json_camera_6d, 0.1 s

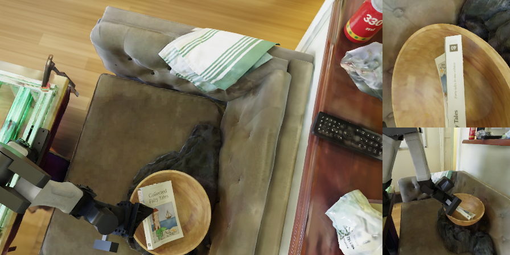R -146 265 1024, 69 40 60, -70 16 69, 43. Camera 1023, 0 -26 -97
{"arm": {"position": [-0.146, 0.265, 1.024], "rotation": [-0.181, 0.901, -0.395, -0.704, 0.162, 0.692], "gripper": 0.043}}

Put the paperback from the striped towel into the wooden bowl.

{"arm": {"position": [-0.149, 0.265, 1.030], "rotation": [-0.182, 0.902, -0.392, -0.714, 0.153, 0.683], "gripper": 0.046}}
